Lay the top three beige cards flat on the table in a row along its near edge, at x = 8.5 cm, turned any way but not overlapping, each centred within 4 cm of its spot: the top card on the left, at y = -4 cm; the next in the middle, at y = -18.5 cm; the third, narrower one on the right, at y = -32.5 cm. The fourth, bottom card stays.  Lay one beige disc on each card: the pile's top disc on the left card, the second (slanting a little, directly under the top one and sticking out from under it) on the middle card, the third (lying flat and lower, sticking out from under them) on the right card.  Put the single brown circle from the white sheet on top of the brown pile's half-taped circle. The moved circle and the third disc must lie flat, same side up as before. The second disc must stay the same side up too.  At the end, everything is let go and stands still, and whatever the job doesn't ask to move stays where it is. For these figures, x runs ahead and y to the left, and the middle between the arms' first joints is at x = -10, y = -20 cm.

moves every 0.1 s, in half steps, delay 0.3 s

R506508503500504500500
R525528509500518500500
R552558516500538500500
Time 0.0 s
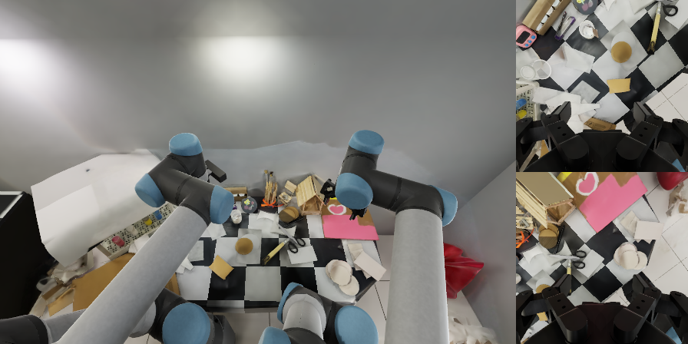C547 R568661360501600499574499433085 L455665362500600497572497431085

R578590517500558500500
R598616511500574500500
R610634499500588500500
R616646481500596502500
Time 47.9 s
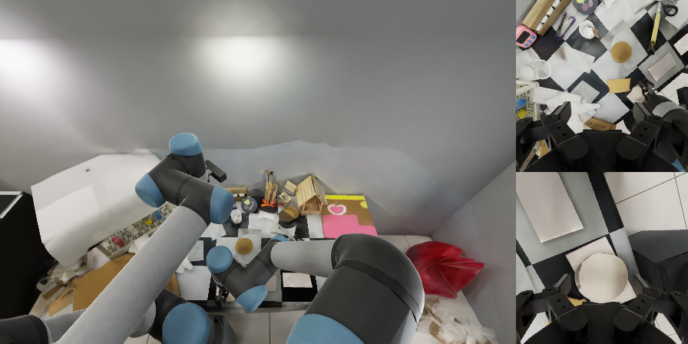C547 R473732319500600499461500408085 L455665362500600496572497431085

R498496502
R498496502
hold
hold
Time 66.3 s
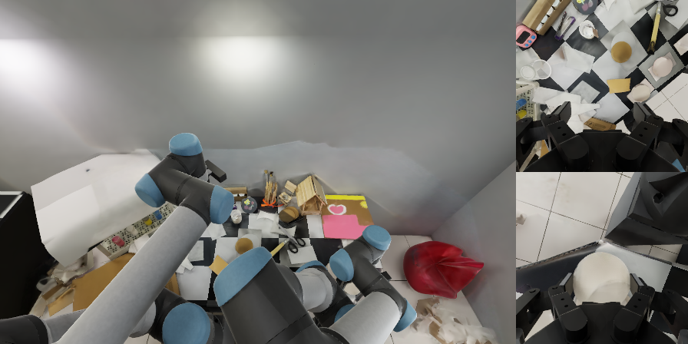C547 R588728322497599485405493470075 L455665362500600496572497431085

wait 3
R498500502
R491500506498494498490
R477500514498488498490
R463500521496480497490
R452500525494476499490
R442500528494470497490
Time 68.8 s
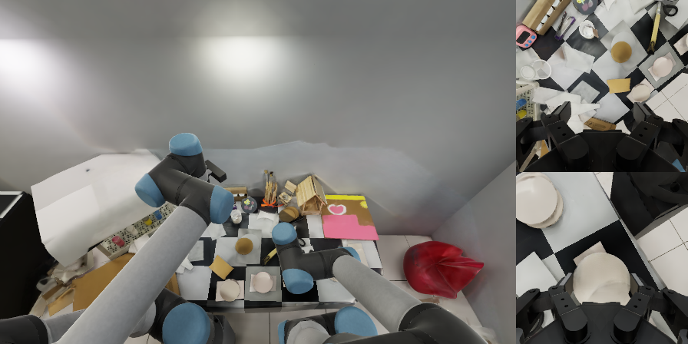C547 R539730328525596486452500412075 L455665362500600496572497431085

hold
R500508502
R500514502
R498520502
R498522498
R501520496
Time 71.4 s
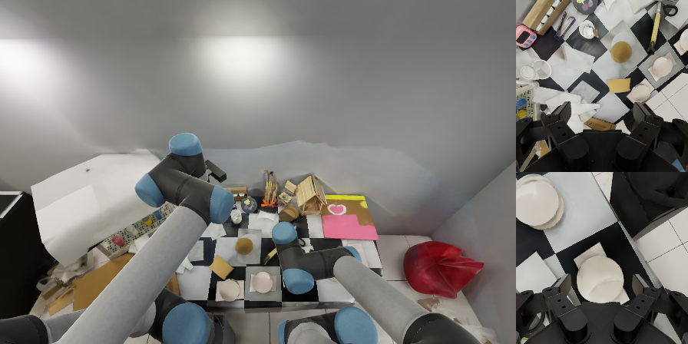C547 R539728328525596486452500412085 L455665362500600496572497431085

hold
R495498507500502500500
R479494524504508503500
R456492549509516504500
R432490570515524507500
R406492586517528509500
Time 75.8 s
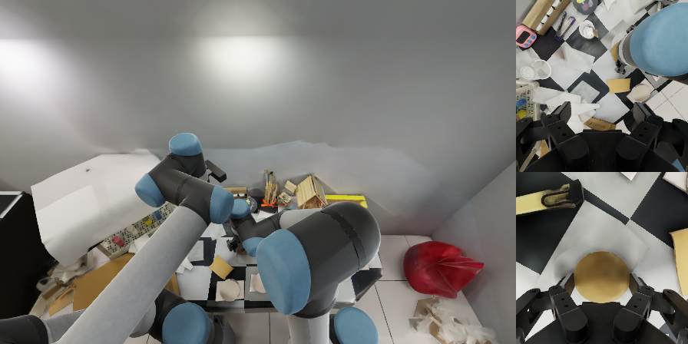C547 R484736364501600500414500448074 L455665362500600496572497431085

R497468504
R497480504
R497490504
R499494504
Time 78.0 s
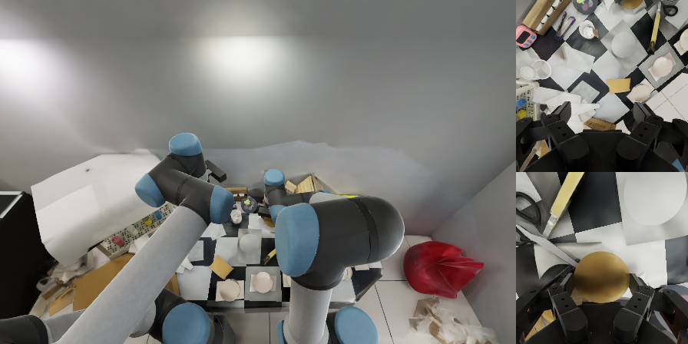C547 R523727396500600500408500538074 L455665362500600496572497431085

R510506502498506500490
R500506498
R500506498
R500506498
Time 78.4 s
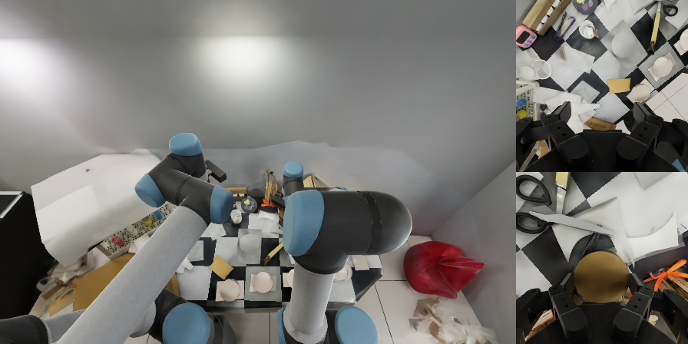C547 R534727401500600500418500557074 L455665362500600496572497431085

R500506498
hold
hold
hold
hold
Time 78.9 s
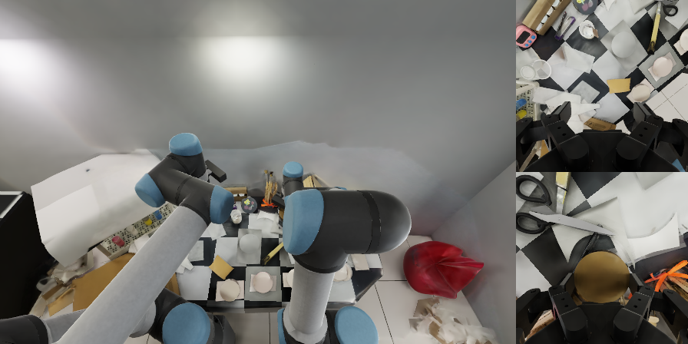C547 R534727401500600500418501557074 L455665362500600496572497431085

R500508500
R500514500
R500520500
R500522500
R500520500
R500516498
R500510498
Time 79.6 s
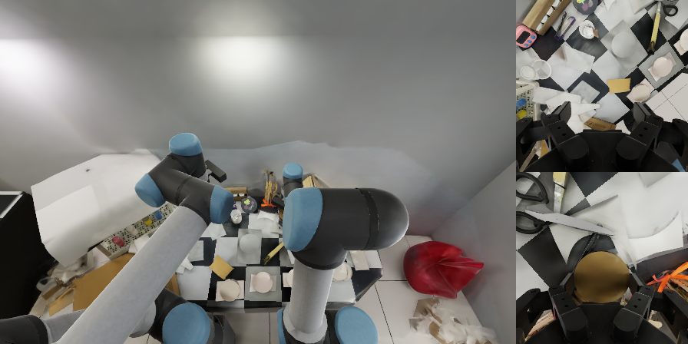C547 R534730401501600499418501557074 L455665362500600496572497431085

R500508498
R500504500500500500514
R500502500500500500511
R500500498500500500511
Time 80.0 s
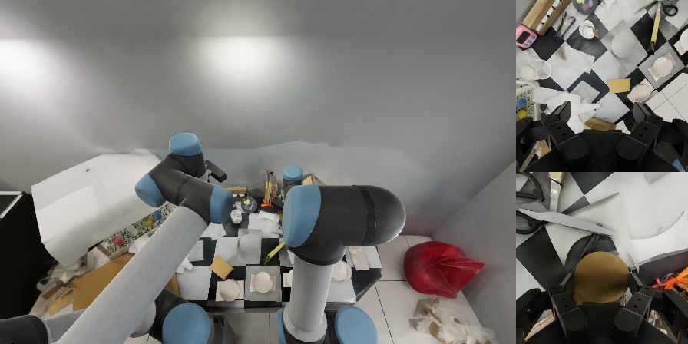C547 R534733401501600499418501557074 L455665362500600496572497431085

R500498498
R500494500
R500490500
R500478502
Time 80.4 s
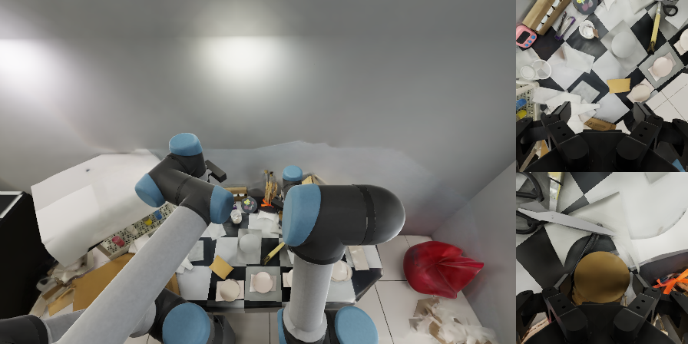C547 R534733400501600499418501557085 L455665362500600496572497431085

R500468502
R500462502
R500462502
R500472502
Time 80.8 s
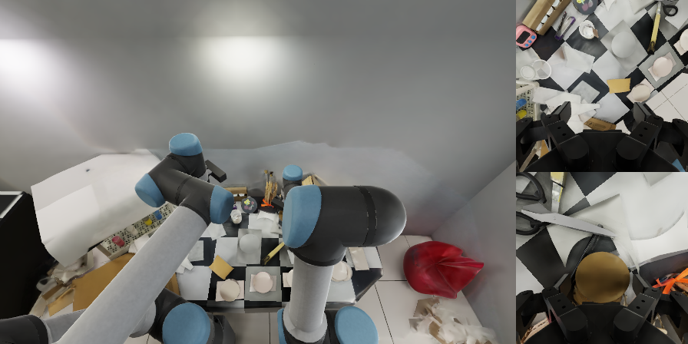C547 R534730400501600499418501557085 L455665362500600496572497431085

R500482502
R500492502
R500494502
R500494502
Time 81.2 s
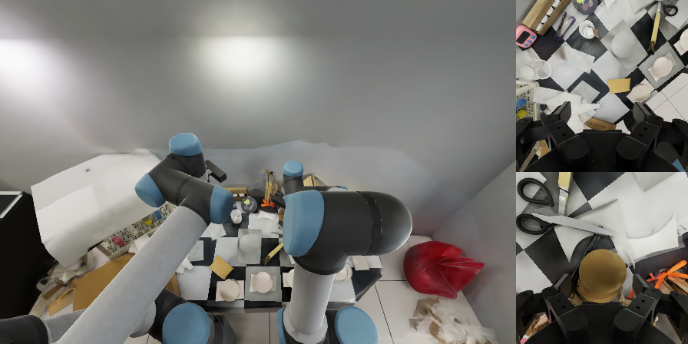C547 R534726400501600499418501557085 L455665362500600496572497431085

R500494502
R500496502
hold
hold
hold
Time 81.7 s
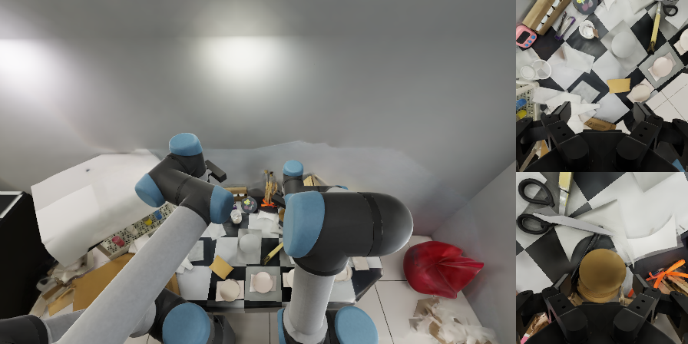C547 R534725400501600499418501557085 L455665362500600496572497431085

R496486489
R483456460502494500500
R470422421502488500500
R463406393500484500500
R468416390500484502500
R479444417500488502500
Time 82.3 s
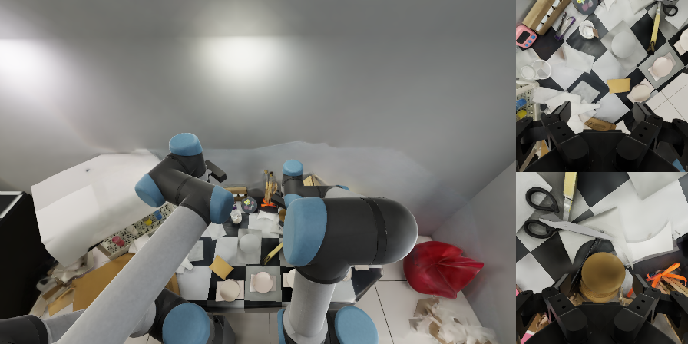C547 R532719395500600500416500555085 L455665362500600496572497431085

R490478457
R496496487
R499504496
R501504496
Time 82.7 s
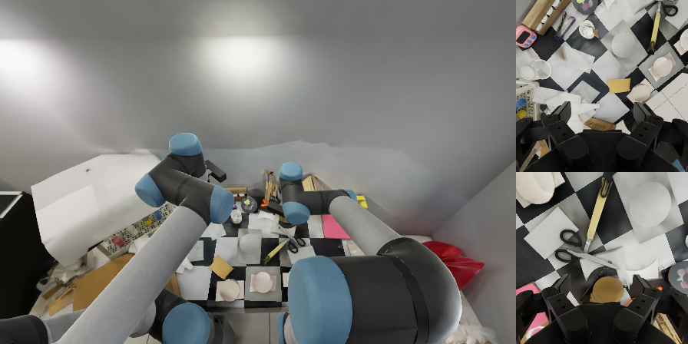C547 R528706380500600501412499548085 L455665362500600496572497431085

R500504498
R500504498
hold
hold
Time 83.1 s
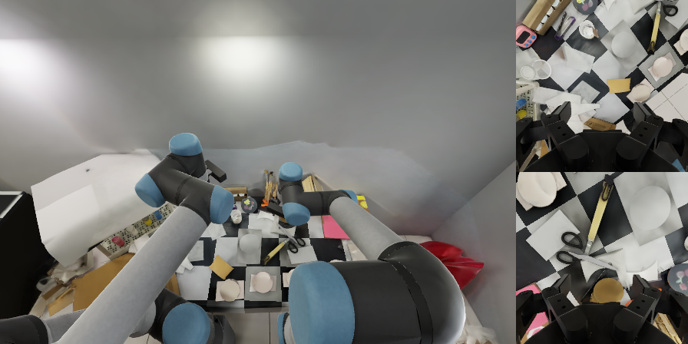C547 R528706379500600501412499548085 L455665362500600496572497431085

hold
hold
hold
hold
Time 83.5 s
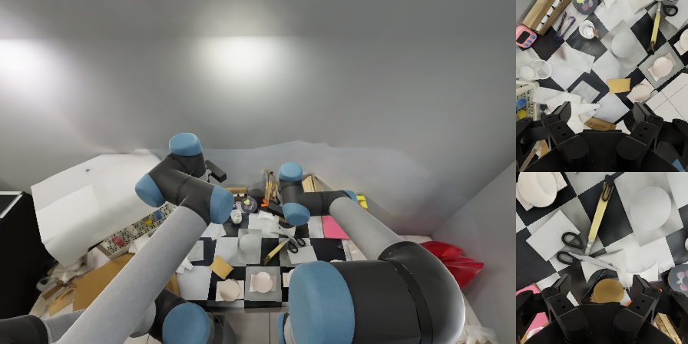C547 R528707379500600500412500548085 L455665362500600496572497431085

hold
hold
hold
hold
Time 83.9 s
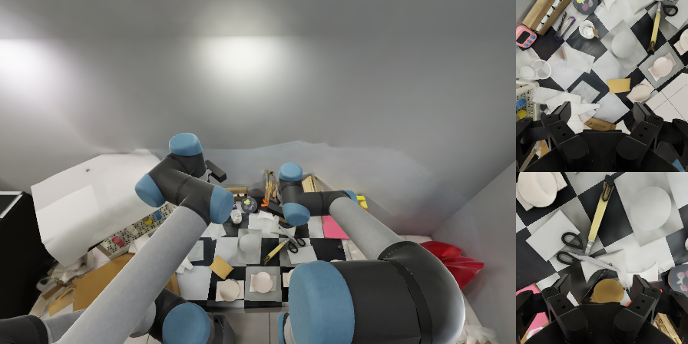C547 R528707379500600500412500548085 L455665362500600496572497431085

done
